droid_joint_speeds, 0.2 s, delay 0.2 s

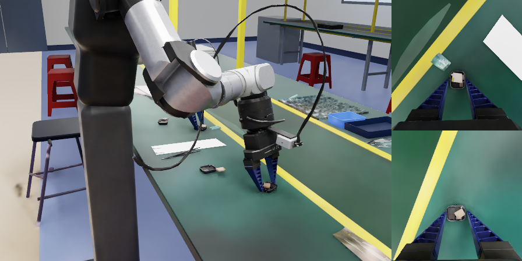R joints -19 -50 30 -108 -30 91 14, 313 -347 15, 15 -31 -94, -91 -42 0, 53. L joints -15 40 -30 -115 36 78 94, 313 157 15, 23 -25 -94, -73 -68 0, 46. Camera -184 -1137 501, 33 88 -34, 94 -35 0

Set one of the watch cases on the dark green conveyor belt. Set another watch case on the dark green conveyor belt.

[-0.02, -0.03, -0.02, -0.05, -0.04, 0.05, 0.00, 0.65, 0.00, 0.01, 0.04, -0.05, 0.06, 0.04, 0.00, 0.71]
